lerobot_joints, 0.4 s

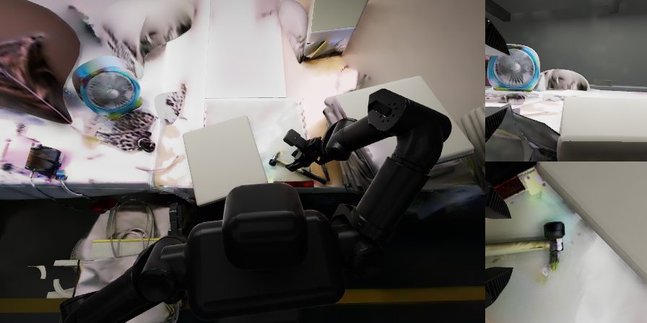R joints 43 -155 0 -127 -107 -2 1, 364 -211 82, 17 28 -94, 80 -60 -3, 55. L joints 50 61 -37 -133 -38 56 63, 220 291 96, 100 4 0, 0 0 -100, 59. Camera 13 43 1080, 35 -4 -94, -11 -99 0
{"right_j1.pos": 42.6, "right_j2.pos": -154.6, "right_j3.pos": -0.4, "right_j4.pos": -126.9, "right_j5.pos": -106.8, "right_j6.pos": -1.6, "right_j7.pos": 0.6, "right_grip.pos": 59, "left_j1.pos": 49.7, "left_j2.pos": 60.8, "left_j3.pos": -37.0, "left_j4.pos": -132.7, "left_j5.pos": -38.2, "left_j6.pos": 55.7, "left_j7.pos": 62.7, "left_grip.pos": 63}

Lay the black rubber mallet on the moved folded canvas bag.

{"right_j1.pos": 43.3, "right_j2.pos": -156.2, "right_j3.pos": -1.0, "right_j4.pos": -125.3, "right_j5.pos": -105.6, "right_j6.pos": -1.0, "right_j7.pos": 0.9, "right_grip.pos": 59, "left_j1.pos": 49.7, "left_j2.pos": 60.8, "left_j3.pos": -37.0, "left_j4.pos": -132.7, "left_j5.pos": -38.2, "left_j6.pos": 55.7, "left_j7.pos": 62.7, "left_grip.pos": 63}
